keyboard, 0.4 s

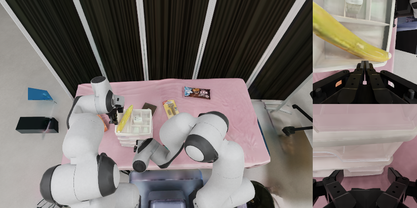R -97 1214 433, 3 80 61, 100 0 -5, 81. L -265 999 505, 7 98 -19, 2 -19 -98, 2. Camera 1244, -2 85 53, 100 2 0

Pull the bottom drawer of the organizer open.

R> a1 r1 s7 x26 L> x1
